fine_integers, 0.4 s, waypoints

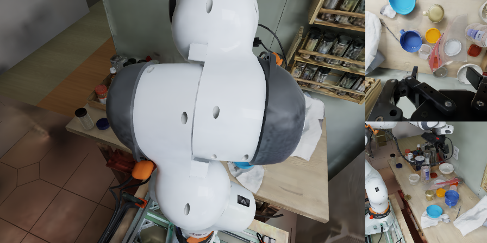R 474 65 374, 12 -6 -99, -8 99 -7, 87. Camera -202 -32 854, 60 22 -77, 35 -94 0
47385,6452,37367,-1344,30231,-1011,8689

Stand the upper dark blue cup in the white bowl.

48063,3415,33238,-1344,30231,-1011,8689
